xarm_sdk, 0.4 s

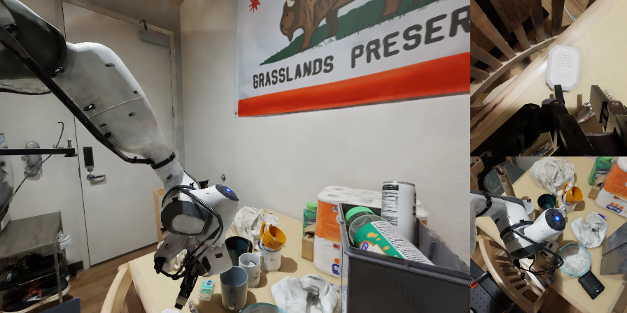R 433 3 73, -26 29 -92, 69 72 3, 34. Camera 248 -463 534, 62 77 -12, 78 -63 0
arm.set_servo_cartesian([432.5, 2.8, 73.2, 178.2, -22.8, 137.1])
arm.set_gripper_position(328)

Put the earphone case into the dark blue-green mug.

arm.set_servo_cartesian([414.0, 10.7, 65.5, 180.0, -25.2, 132.5])
